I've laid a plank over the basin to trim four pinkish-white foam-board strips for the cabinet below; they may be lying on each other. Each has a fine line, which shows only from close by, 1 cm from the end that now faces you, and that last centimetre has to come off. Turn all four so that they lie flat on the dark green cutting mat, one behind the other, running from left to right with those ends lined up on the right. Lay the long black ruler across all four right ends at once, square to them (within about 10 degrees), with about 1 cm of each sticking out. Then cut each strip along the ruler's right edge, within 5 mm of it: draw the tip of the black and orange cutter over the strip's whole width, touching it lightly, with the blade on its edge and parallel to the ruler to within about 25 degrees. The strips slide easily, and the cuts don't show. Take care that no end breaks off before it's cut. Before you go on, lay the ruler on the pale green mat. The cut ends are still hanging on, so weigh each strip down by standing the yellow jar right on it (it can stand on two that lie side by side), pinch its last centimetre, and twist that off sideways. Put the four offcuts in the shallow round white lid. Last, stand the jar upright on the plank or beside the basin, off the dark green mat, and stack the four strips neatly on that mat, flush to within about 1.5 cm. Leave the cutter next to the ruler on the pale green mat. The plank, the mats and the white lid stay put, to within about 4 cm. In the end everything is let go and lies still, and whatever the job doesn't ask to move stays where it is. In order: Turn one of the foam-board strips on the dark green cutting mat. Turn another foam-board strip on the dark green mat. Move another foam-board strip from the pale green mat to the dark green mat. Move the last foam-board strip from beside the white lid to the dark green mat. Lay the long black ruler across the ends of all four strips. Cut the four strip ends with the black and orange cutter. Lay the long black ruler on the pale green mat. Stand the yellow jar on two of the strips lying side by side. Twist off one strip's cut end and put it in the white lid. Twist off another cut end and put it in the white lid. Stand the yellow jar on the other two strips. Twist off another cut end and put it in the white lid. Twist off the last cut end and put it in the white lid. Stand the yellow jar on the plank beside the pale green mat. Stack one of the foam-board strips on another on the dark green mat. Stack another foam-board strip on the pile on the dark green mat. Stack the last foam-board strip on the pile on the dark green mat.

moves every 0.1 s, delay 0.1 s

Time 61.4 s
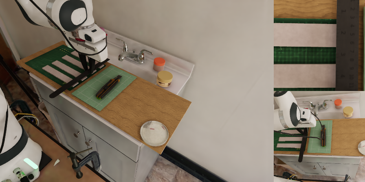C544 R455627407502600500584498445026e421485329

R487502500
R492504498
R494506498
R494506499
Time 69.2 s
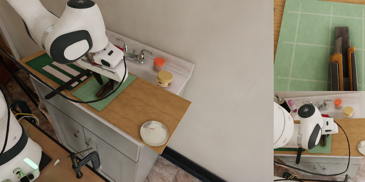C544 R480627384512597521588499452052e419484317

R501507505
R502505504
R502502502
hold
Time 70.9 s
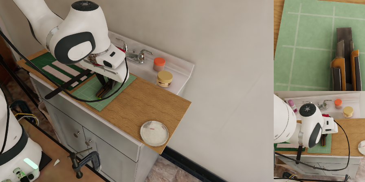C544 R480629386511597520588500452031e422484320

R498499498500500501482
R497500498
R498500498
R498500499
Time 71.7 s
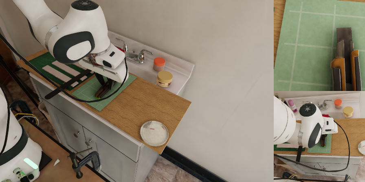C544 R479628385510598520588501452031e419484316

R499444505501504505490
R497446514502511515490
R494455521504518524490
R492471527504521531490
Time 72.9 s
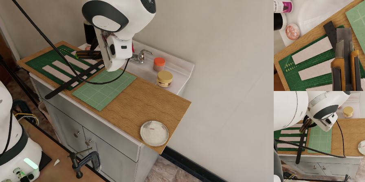C544 R463601404444569546523566429031e425484316

R505509528495522537490
R505510526495521536490
R505511524494520535490
R507514519493517531490
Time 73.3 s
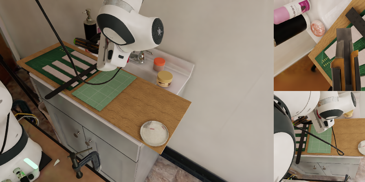C544 R459597413433543560483570431031e433486325

R508516515493515527490
R509524510493511521490
R510531507492509516490
R510536503492506511490
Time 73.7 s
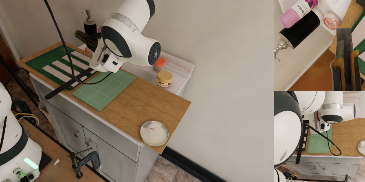C544 R458596418433528569461565435031e437488331

R509538501491504508490
R509535499492502506490
R509533499493501505490
R509530499493500504490
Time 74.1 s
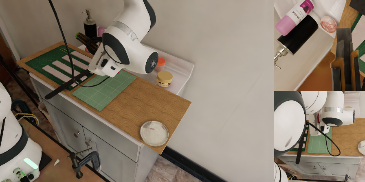C544 R458600418433526570456562435031e440490335

R509530499494500503490
R509528499494500502490
R508527499494500502490
R508526499494500502490
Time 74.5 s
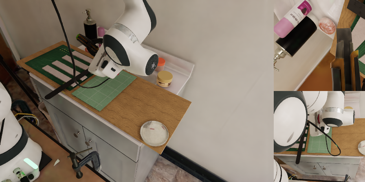C544 R458602418433526570456562435031e441490336

R508525499494500502490
R508525499494500502490
R507524498494500503490
R505522497494500502490
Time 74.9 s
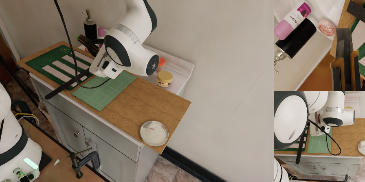C544 R459604419433527570456561434031e442492338

R502517497495500502490
R500509497497500502490
R499502498
R499497499
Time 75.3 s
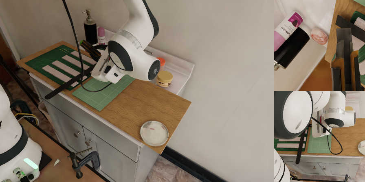C544 R460609418433528569454558432031e445494341

R499495499
R499495499
R498495498
R498495498
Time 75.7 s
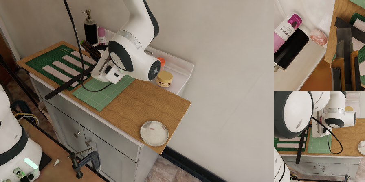C544 R460609419433528569454557432031e445494342

R498495498
R498495498
R498496498
R498497498
R497499497
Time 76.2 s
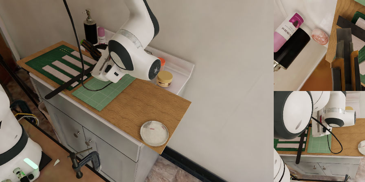C544 R461608419433528569454557432031e445494341

R497500497
R497501497
R498501497
R499500498
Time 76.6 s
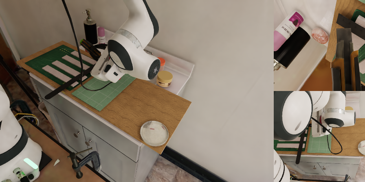C544 R460608418433527569454557432031e444493341

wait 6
R500503500
R500505500
R500506500
R500508500
R500510501
R500511501
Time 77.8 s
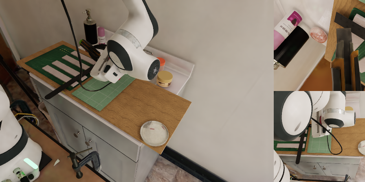C544 R459608418433528569454557432031e444493340

R501511501
R501510502
R502510502
R502510502
R502510502
R502510502
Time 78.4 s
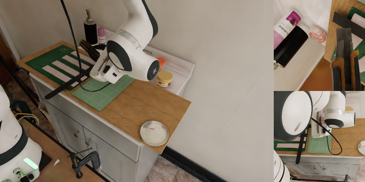C544 R459608418433528569454557432031e445493341

R502509502
R503506503
R504503504
R504500505
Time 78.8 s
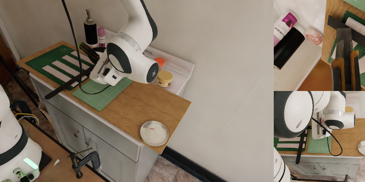C544 R459611417432528568455557431031e445494342

R504498505
R502498504
R501498503
R500499502
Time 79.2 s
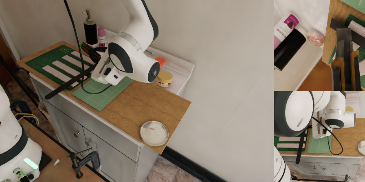C544 R460611418432528568455557432031e446494342

hold
hold
hold
hold
